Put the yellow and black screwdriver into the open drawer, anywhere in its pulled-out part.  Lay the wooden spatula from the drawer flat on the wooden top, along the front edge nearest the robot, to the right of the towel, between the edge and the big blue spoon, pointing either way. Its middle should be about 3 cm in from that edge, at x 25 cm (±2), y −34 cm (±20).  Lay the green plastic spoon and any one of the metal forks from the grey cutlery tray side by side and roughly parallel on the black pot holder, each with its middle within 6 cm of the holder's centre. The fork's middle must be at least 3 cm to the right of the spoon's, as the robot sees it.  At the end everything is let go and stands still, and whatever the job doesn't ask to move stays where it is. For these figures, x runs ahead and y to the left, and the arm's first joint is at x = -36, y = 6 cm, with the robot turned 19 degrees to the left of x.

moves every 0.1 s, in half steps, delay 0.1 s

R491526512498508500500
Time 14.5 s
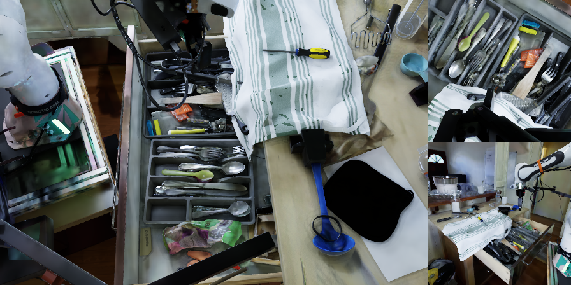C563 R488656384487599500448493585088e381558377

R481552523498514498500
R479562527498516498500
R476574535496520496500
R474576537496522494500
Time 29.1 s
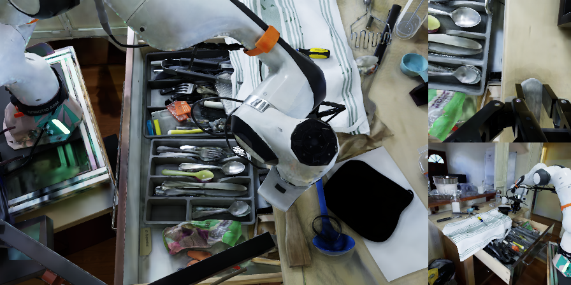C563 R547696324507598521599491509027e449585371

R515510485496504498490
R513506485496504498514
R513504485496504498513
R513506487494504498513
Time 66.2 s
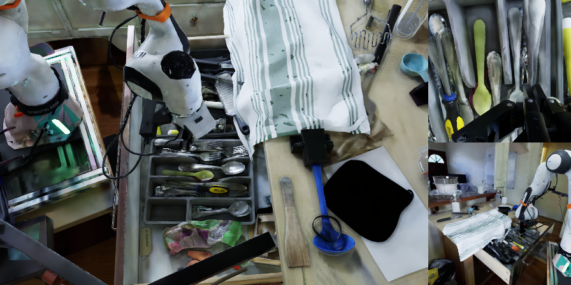C563 R487726366500600500513499599007e428567387

R504506498
R504506498
R504506498
R504506498
R504506498
R504506498
R504506498
R504504498
R506504498
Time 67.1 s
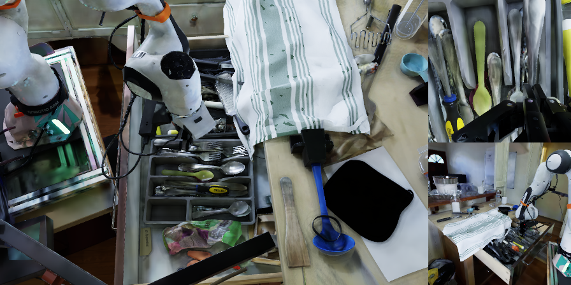C563 R487727366500600500513500599007e428567387

R506502498
R504502500
R506460494498498500493
R508418490496496498493
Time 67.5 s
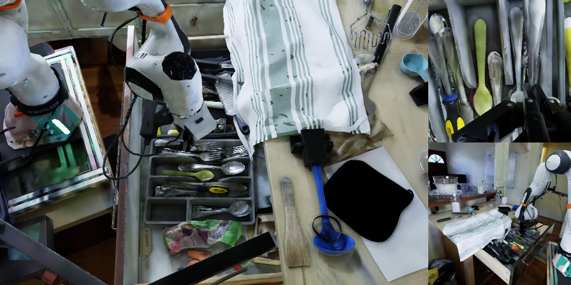C563 R487727366500600500513500599007e428567387

R509372488496494498493
R506336494500494496493
R512320493502490496493
R517318487502488494493
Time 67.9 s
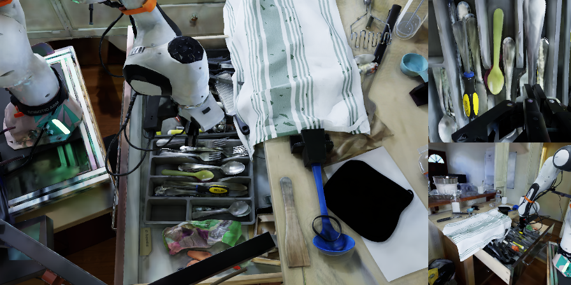C563 R491713362499600494508506600007e417562385

R539332476498484494493
R558348465494480494493
R566384459492480496493
R570416455490478498493
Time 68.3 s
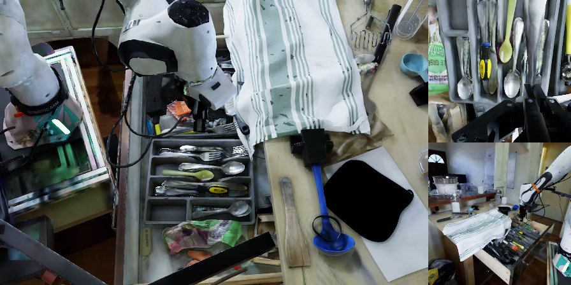C563 R499689358504600492500508600007e400558378

R570440455488478501493
R554464463490482502493
R558472461488480503493
R566474459488480503493
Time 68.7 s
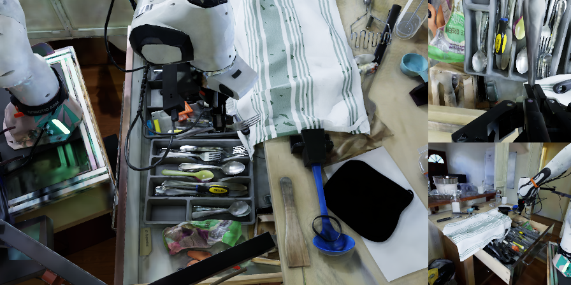C563 R509679352508599488492513599007e401558378

R576472454488478503493
R564476461490482502493
R566476463492482502493
R570474463492480502493
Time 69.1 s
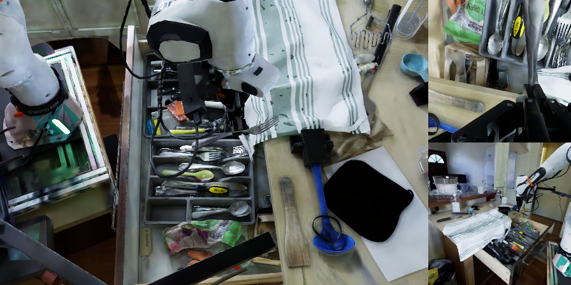C563 R519675346510598482484519597007e407559380

R578470460492478500493
R564476467494482502493
R568480467494482502493
R574482464492482502493
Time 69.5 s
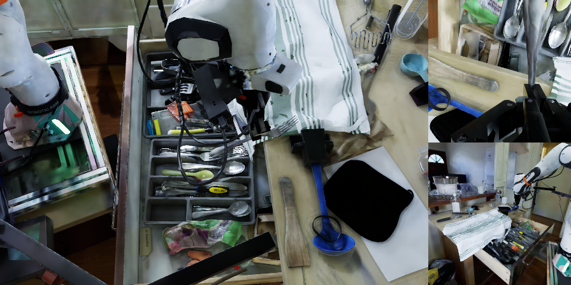C563 R529671341513597479475524594007e414561382

R584478458492480500493
R562486467494486500493
R568488467494486500493
R574490466492484500493
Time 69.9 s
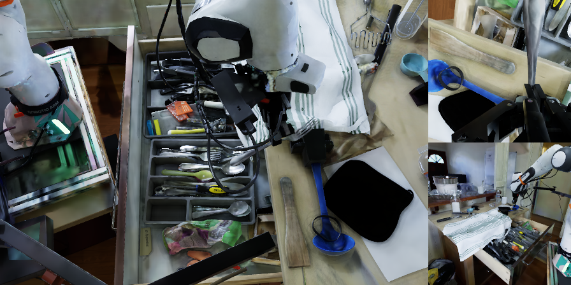C563 R539668337516596476469528591007e422564384

R582486466492482500493
R592490464492480500493
R598494463492480500493
R591496468494482500493
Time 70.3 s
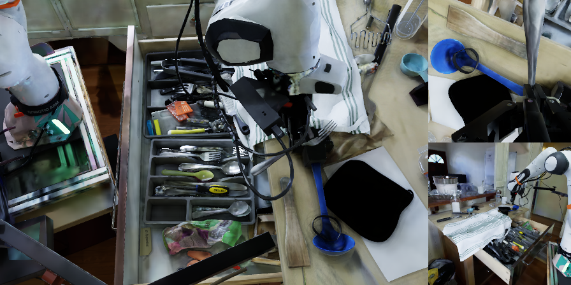C563 R549666332519594472462533586007e430568386

R593500467494482500493
R597502467494482500493
R585502472494484500493
R589504472494484500493
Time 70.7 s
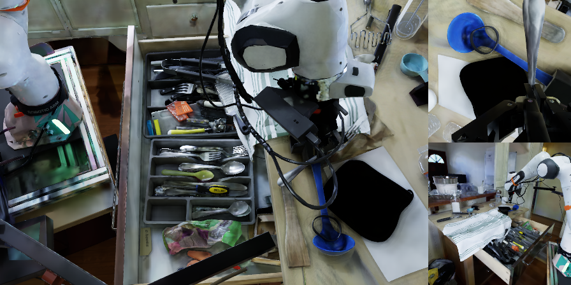C563 R562666327522593470456537582007e439574386

R593504471494484500493
R575502478496486500493
R581504476496486500493
R585504474496484500493
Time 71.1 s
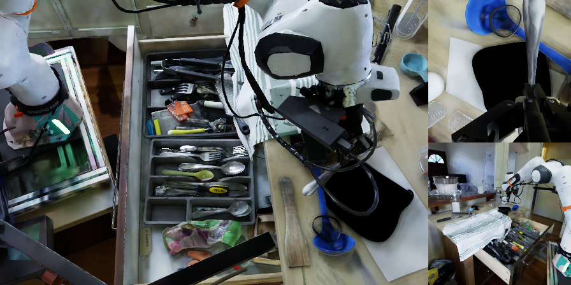C563 R573666324525591467451541577007e447581384

R591502474496484500493
R595504471496484498493
R593506471496484498493
R589506472496484498493
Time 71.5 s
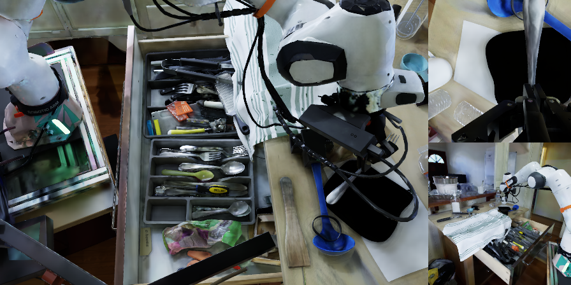C563 R584667321527590466446544572007e454590382

R585514474496484498493
R581522474498486498493
R567548477498488500493
R555570477500490500493
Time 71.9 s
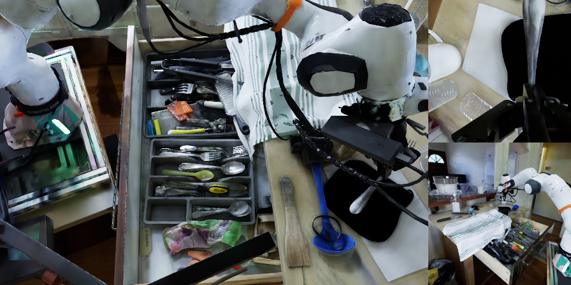C563 R594669318530588464442547567007e461601378

R543582480500492498493
R531560486502492498493
R525548489502494496493
R524536491502494494493
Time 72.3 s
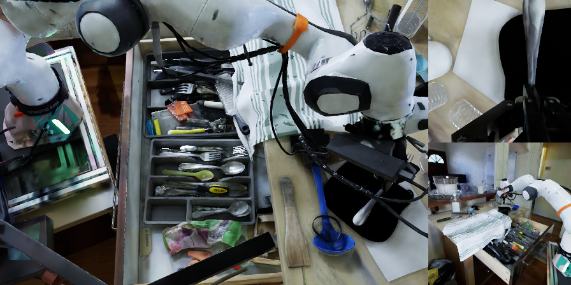C563 R598682315529589464440546565007e465611375

R520532493502494494493
R518532493502496494493
R516528493504496494493
R516522493504496494493
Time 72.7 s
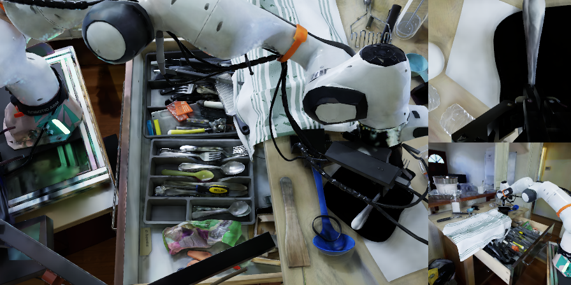C563 R598688315529589464439546565007e466615374

R514516493504496494493
R514514493504496494493
R514512495504496494493
R514514495504496494493
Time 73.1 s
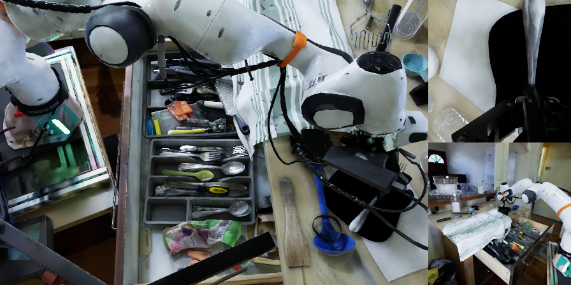C563 R599691314529589464439546565007e467617374

R514510495502496494493
R514504495502496494493
R514500495502498494493
R514498495502498494519
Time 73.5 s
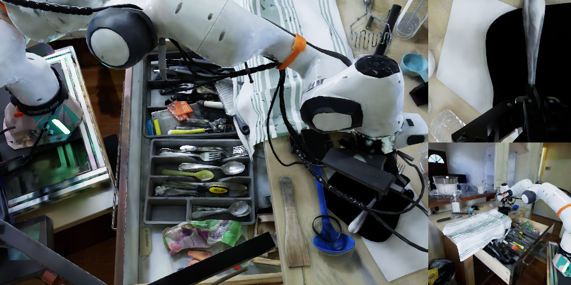C563 R599693314529589464439546565007e467618374

R514498495502498494519
R512500495504498496518
R506500498502498498508
R504500498
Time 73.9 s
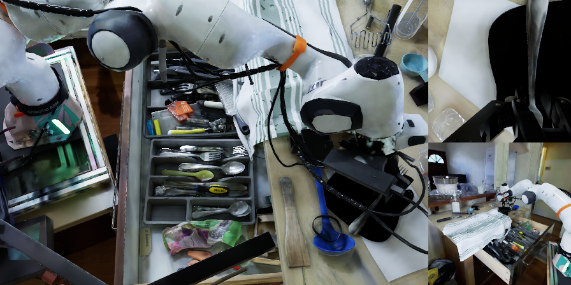C563 R600693314531588465440547565026e467619373

hold
hold
hold
hold
